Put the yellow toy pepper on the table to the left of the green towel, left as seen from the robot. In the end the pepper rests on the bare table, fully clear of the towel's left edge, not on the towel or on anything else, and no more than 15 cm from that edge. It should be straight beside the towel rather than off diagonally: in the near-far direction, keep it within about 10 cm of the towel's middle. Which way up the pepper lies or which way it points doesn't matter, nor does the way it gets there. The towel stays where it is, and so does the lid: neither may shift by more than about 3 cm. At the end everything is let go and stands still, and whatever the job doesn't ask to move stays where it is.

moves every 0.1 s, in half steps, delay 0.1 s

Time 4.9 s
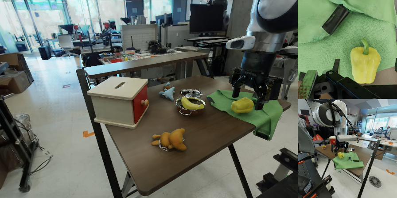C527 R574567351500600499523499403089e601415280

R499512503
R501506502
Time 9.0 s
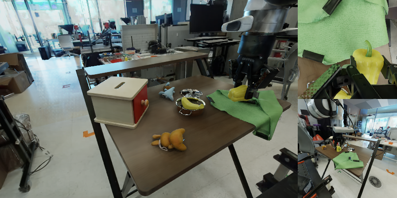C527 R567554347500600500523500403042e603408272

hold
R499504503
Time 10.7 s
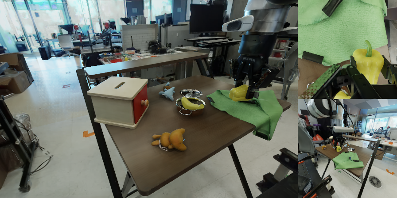C527 R567555347500600500523500403042e602408272

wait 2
R490498491500508500490
R478496483500516500490
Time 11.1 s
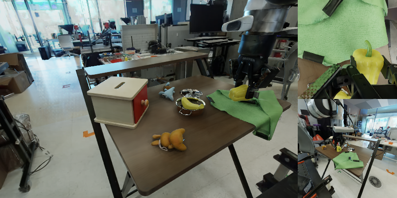C527 R567555347500600500522500403042e602408272

R458494468500530500490
R443494457500540500490
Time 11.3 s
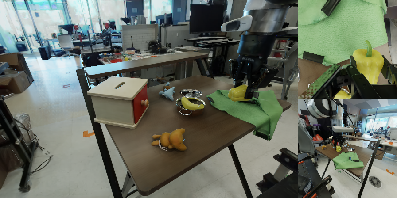C527 R565555346500600500517500401042e601408271

R434494448500546500490
R433496444500550500490
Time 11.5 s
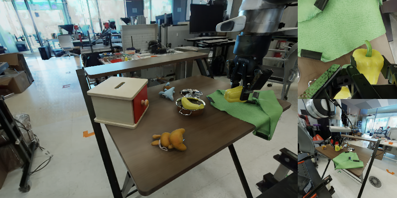C527 R560555343501600500507500400042e599408270

R437502444498552501490
R442510444498552501490
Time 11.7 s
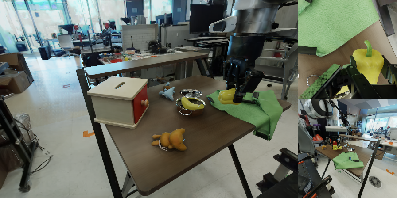C527 R554554340501600500495500400042e597408269

R449526448498548501490
R456538453500542500490
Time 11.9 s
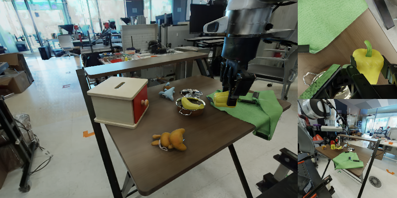C527 R549555336501600500483500401042e595408267

R466540462501534502490
R478544479501522502490
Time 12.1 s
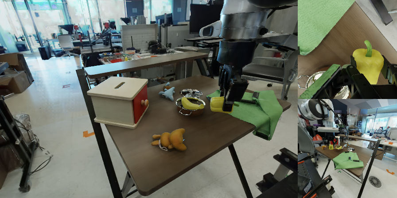C527 R546558332501600499475499403042e592409267

R489542489502514504490
R495538498502510504490
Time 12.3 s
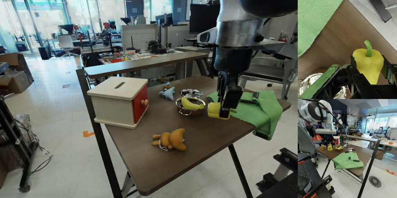C527 R545561331502600499472499404042e590411268

R494534502503508503490
R492528501502506504490
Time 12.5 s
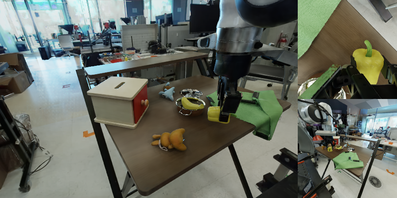C527 R545564331502600499471499404042e589412269

R491524499
R489522500
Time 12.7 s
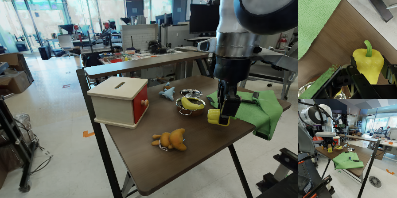C527 R546566331502600499470500405042e588413269

R488518498
R488516498
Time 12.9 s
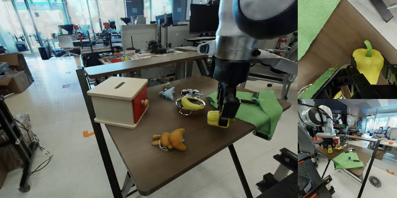C527 R545567331502600499470500405042e588414270

R489516500
R489512500
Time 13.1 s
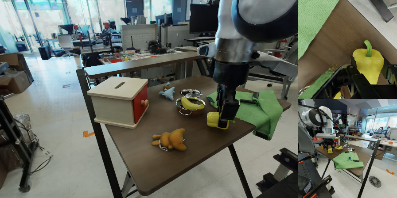C527 R545568331502600499470500405042e587415270

R491508499
R491504499
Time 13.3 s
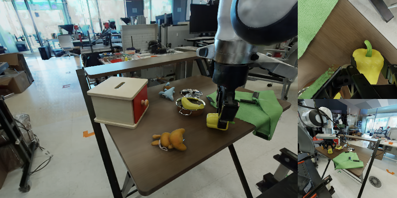C527 R545569331502600499470500405042e587415271

R491502499
R491502499
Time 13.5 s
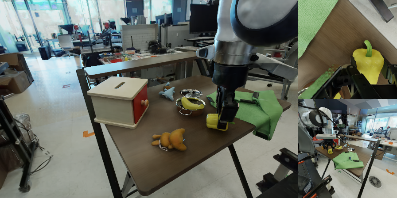C527 R545569331502600499470500405042e587415271

R491502499
R493502499
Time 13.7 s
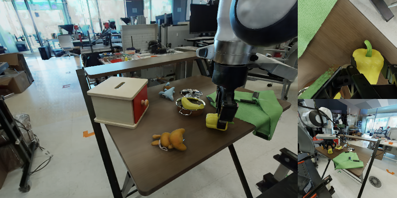C527 R544569331501600499469500405042e587415271

hold
hold
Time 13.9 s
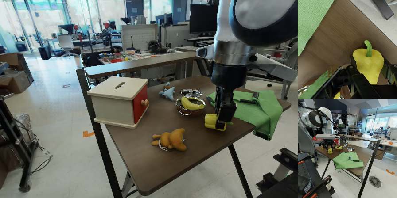C527 R544569331500600500469500405042e587416271

hold
R504500500
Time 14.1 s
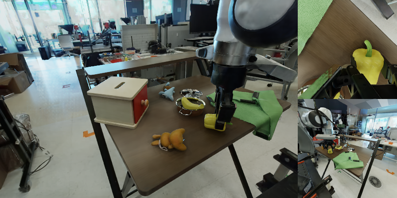C527 R544569331500600500468500405042e587416271

R504498500
hold
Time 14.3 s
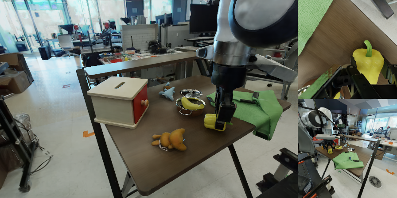C527 R544569331500600500468500405042e587416271

hold
hold
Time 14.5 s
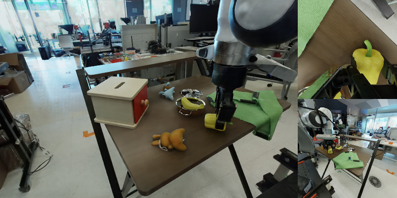C527 R544569331500600500468499405042e587416271

hold
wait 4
R502496499502498499532
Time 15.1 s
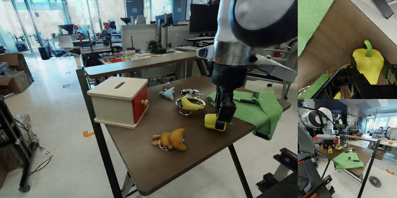C527 R544569331500600499468499405042e587416271

R502494499502500499532
R502492499500500500532
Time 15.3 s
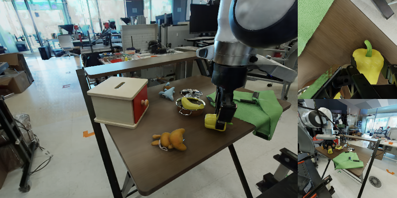C527 R544569331500600500469500405050e587416271

R501488497500500500524
R501476497500500500515
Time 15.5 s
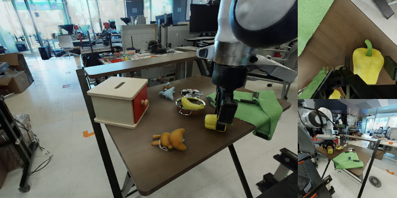C527 R544569331500600500469500405069e587416271

R501462497500500500505
R503426497
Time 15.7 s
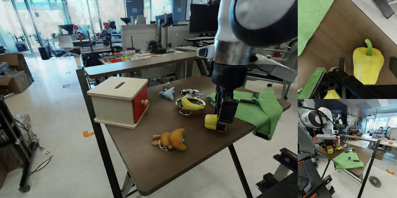C527 R544568331499600500469500405075e587415271

R505392496
R508368492
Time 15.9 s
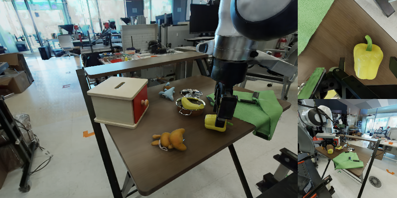C527 R543563332498600501469500405075e589412269

R513354490
R515390485498500494500
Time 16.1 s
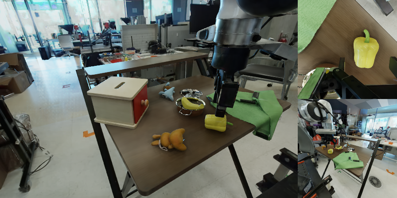C527 R542554333497600501469500405075e593408265

R516432482497502493500
R516472480499502492500
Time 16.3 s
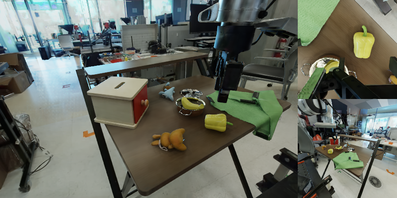C527 R542546333496600501470500405075e597404262

R514494483499504492500
R512502486499504492500
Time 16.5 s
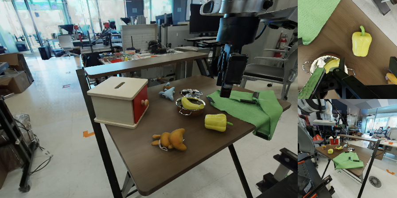C527 R543545332497600500471499404075e598403261

R509498492499504492500
R507496495499504494500
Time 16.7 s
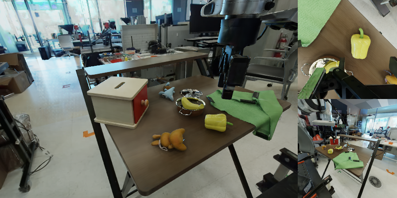C527 R544546331499600500470500405075e597403260

R504494498
R500494500
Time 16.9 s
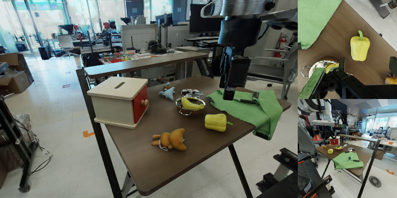C527 R544546331500600500469500405075e597403260

R499494503
R499496503
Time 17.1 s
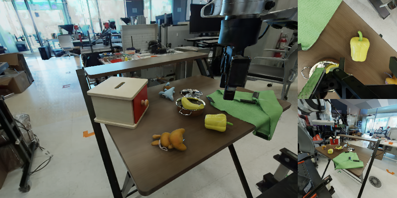C527 R544545331500600500469500405075e597403260

R499498503
hold
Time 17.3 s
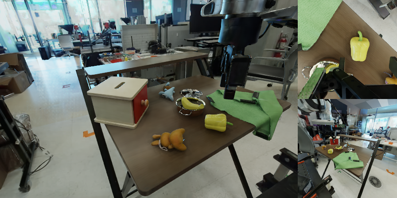C527 R544545331500600500469500405075e597403260

hold
hold
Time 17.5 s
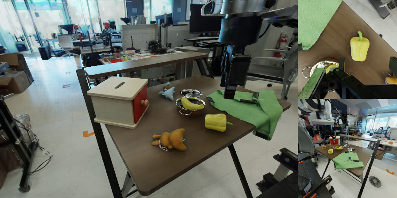C527 R544545331500600500469500405075e598403260

hold
hold
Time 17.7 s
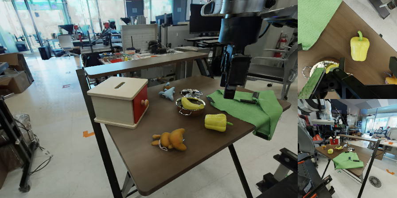C527 R544545331500600500469500405075e598403260

hold
hold
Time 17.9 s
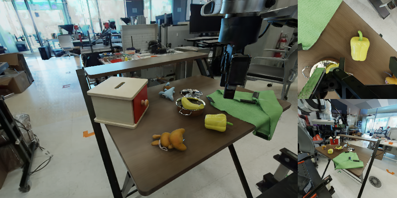C527 R544545331500600500469500405075e598403260

hold
hold
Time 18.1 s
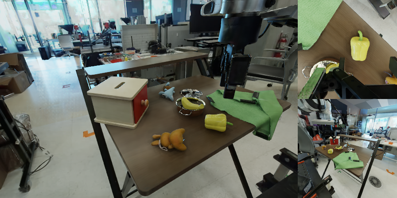C527 R544545331500600500469500405075e598403260

hold
hold
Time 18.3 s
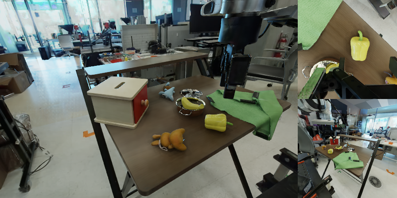C527 R544545331500600500469500405075e598403260

hold
hold
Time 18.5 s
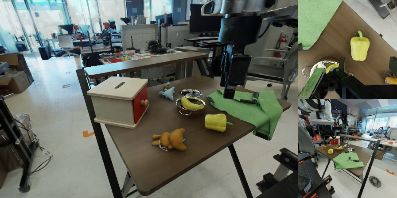C527 R544545331500600500469500405075e598403260

done
